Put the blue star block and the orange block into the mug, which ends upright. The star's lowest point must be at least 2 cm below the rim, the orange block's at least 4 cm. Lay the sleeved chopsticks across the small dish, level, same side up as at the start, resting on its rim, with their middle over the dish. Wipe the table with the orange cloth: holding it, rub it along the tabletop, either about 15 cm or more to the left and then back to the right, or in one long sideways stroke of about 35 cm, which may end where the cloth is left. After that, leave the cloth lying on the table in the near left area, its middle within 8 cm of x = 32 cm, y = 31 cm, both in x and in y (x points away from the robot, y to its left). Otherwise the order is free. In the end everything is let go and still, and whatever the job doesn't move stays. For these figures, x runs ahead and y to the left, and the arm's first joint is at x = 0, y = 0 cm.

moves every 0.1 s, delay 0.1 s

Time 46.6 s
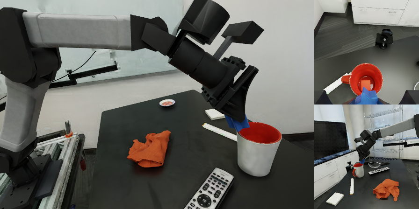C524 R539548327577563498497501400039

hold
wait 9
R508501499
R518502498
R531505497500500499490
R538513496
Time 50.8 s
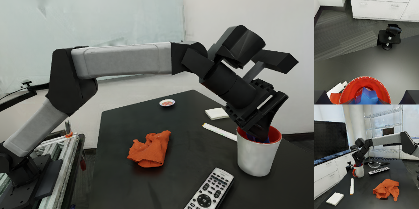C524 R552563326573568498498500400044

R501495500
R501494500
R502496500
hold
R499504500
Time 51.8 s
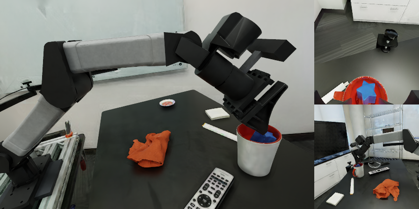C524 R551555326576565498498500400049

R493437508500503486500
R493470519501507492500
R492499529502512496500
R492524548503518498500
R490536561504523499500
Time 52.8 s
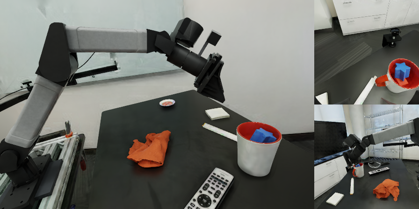C524 R542553359579556474466504406055

R492560518500524501500
R493534507500518499500
R498513504500514497500
R501504501500509496500
R501506500500506497500
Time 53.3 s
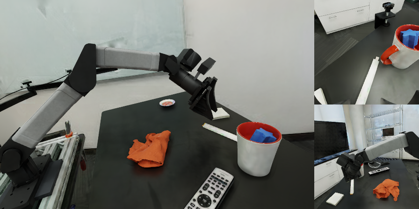C524 R540570367570557458447503415055

R497514499499504500500
R497515500499503502500
R496516500499502502500
R497516501
R497515501
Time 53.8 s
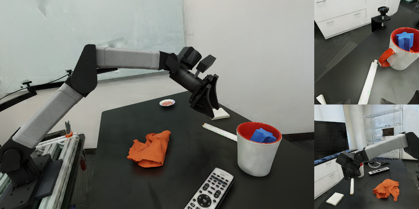C524 R540568366570556455443505418055

R497514501
R498511501
R499506501
hold
R501498500
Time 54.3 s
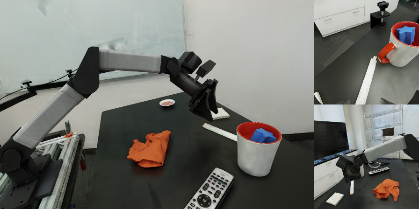C524 R539572367568557454443503418055

R501498500
R501498500
R501497500
R501497500
R502496501
R501496500
R501496500
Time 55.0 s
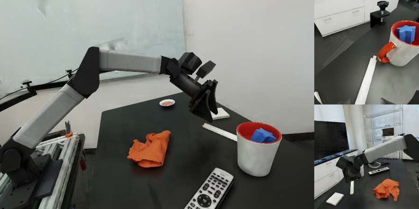C524 R539573367568557454443503418055

R501496500
R506500496
R511505492
R519514486
R527523482500500499500
R524533482
R517538486
R509532495
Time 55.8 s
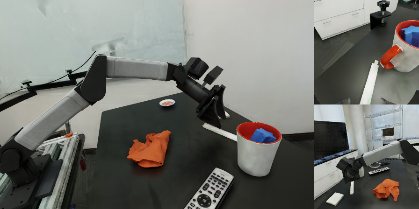C524 R546579362569555452441504419055

R506524502
R504517503
R503516503
R501518502500498502500
R500519502500498503500
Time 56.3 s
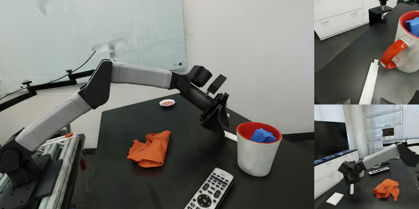C524 R548584361569554452441505420055

R499518501500498503500
R499515501500498503500
R499511501500498503500
R499511501500498503500
R499511501500498503500
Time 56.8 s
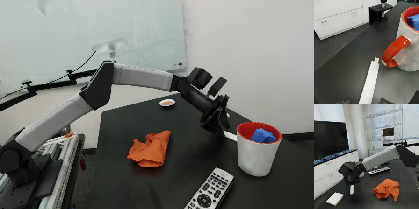C524 R548586361569554452441504420055

R499510501500498502500
R500506501
R500506501
R500506501
R500506501
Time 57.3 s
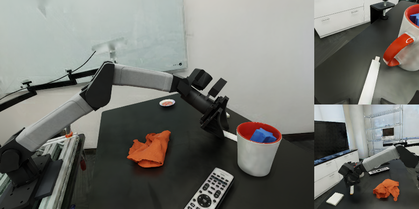C524 R548587361569555453442503419056

R500505502
R500505501
R500505501
R499505501
R499505500
R499505500
R499504500
R499504501
R499504501
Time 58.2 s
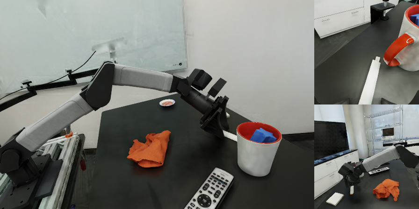C524 R548587361569554452442503419056

R499504501
R499504501
R499504501501500501460
R499504501501500501460
R499504502501499501460
R500503504502499501477
R500504504502499501480
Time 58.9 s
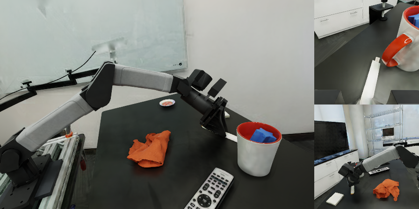C524 R547588361569554451441501419020

R500503504502499501480
R500503504502499501480
R500478506503499498490
R500453507504499495490
R495433509504499495490
R490413511504499495490
R482405518503497495490
R479399524501496492490
R471409540501490491490
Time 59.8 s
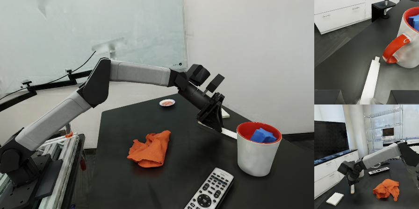C524 R544582364568558456444503417020

R462428552500485492490
R455448563500480493490
R455457569500477492490
R458456571501476491490
R462449571502476489490
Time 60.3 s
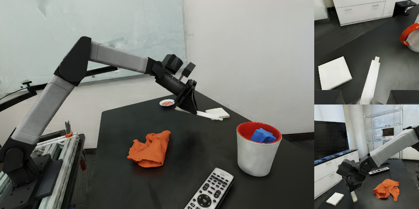C524 R525576387575560473465502406020

R465441571504477487490
R465439571504477487490
R464440571504477488490
R462444571504477489490
R463455564503479491490
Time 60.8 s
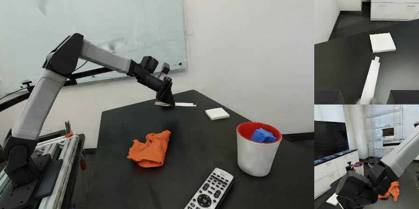C524 R506576418581559502499504400020

R465464557501480493490
R474471543500485494490
R482478532499489495490
R492479519499493495490
R499478512499496495490
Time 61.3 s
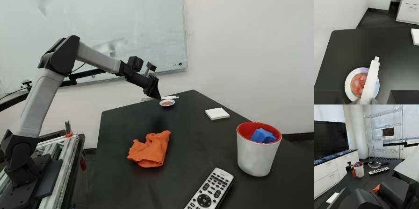C524 R490576439578559523525505403020

R505473505500499494490
R508468503501501493490
R510466502502502493490
R510466501501502493490
R509466501501502493490
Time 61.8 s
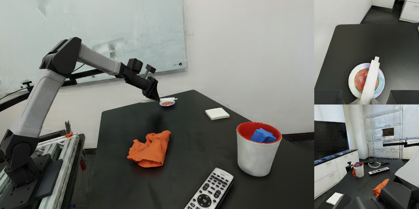C524 R489579440576560525528504404020

R510466501501502493490
R508469500501502494490
R506475498501502495490
R502482496500502497490
R501485496
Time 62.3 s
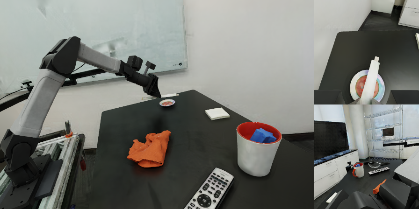C524 R492574441579556524527503404020

R500486498
R499489499
R499495500
hold
R498505500
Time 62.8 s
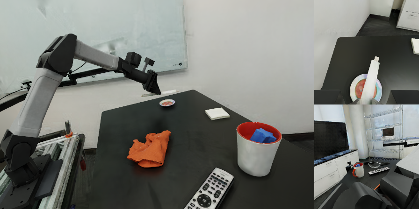C524 R492570441581554524526504404020

R498505500
R499505501
R499504501
R499504501
R499504501
R499504501
R499503501
R499504501
R500503501500503501490
R501503501500507501490
R502503501500508500490
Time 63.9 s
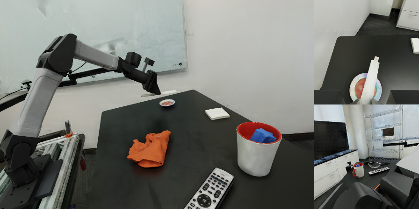C524 R492569441580555523526503403020

R503507500500509500490
R501515496498507502490
R501520494496505502490
R501520494496503502490
R501517496497503502490
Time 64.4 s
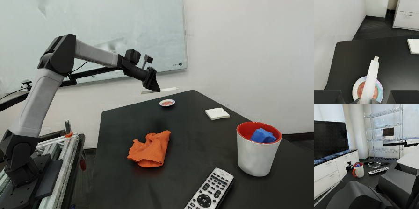C524 R492566442582553520520505402020

R501515497498502501490
R501513497
R501508498
R501504498
R501502499
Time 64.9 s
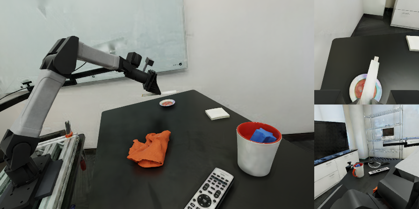C524 R492570441582555517518503402020

R501502499
R500502499
R500502499
hold
hold
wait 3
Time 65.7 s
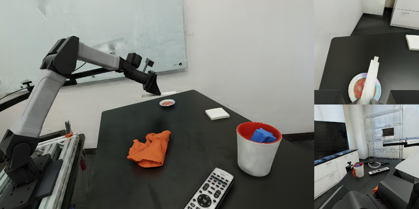C524 R492571441582555517518503402020

hold
hold
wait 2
R508505502
R516510504
R522518507
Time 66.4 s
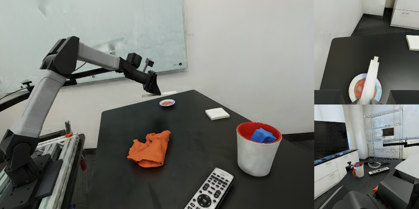C524 R492571441582555517518503402020

R528520508
R523517506
R516512506
R509505508
R506501510503498499490
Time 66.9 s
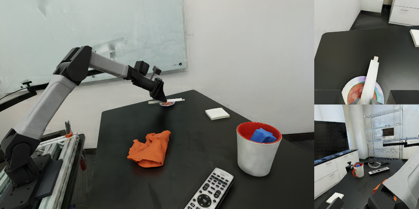C524 R499582441582556514516501401020

R505500509503498499490
R504500508502498499490
R504498508502498499490
R503497507
R503497506
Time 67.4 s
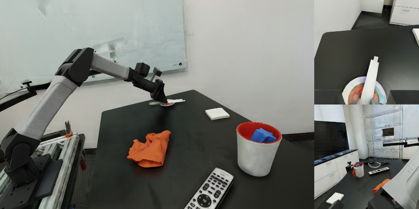C524 R499584442582555515516502401020

R503497506
R503497506
R503497506
R502497504
R501498502
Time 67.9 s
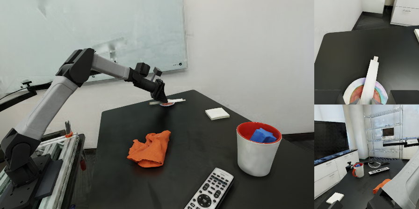C524 R500584443582555516517503402020

R501498501
R501497500
R501498500
hold
hold
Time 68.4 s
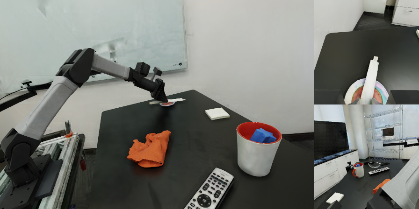C524 R500584444582555517518503402020

R501499499500501500523
R501499499500501500523
R501499499500501500522
R500501498
R499503498
R499503497
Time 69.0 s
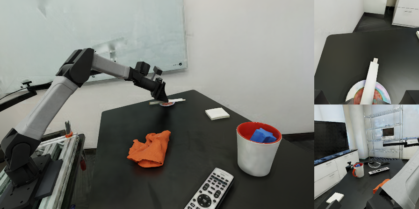C524 R500583445582554518518504402042

R499503497
R499503497
R496479498501500499500
R493456499504500497500
R482438496504500497500
R473421495505500497500
R472417488505500497500
R469426484505499498500
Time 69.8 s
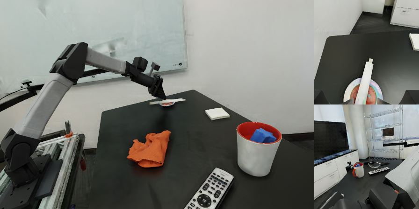C524 R497573441582555517518503402042

R470453463501497503504
R473478444497495508500
R474493429495493512508
R479494421494492513505
R480489419496491512508
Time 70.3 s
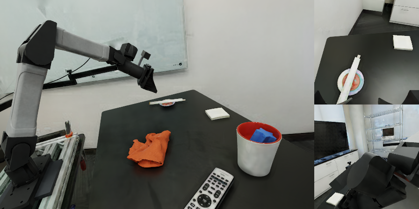C524 R487561423577561517520503402049

R478484424497489511505
R475484428498487511508
R473488429497486512505
R472492428496486513508
R470496426495486514505
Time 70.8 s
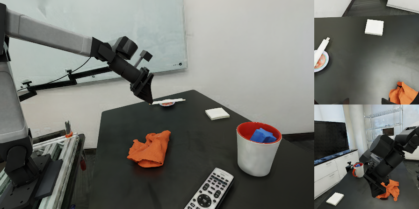C524 R483558389566574517524501403060

R469497426494485514507
R467498426494485514500
R468498433494485513507
R468498441495485513500
R472498457496486511505
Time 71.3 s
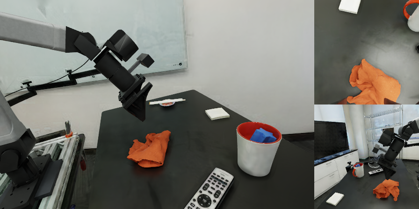C524 R477558356551585514530498405070

R475497468497487508500
R482494483499489504500
R488491491500490501500
R492497498501493502500
R495504502501495503500
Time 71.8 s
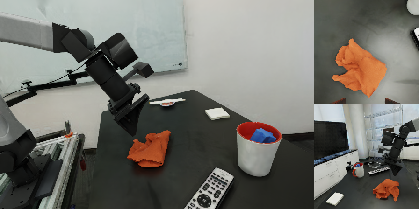C524 R471560344539591515538499408072

R498503504501496502500
R499502504501497501500
R500499504501497500500
R500495504502497498500
R501495504502497498500
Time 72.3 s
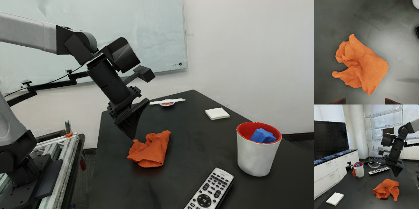C524 R469562343535593515540500408072

R501495504502497498500
R501495503
R501495502
R501496501
R501496500
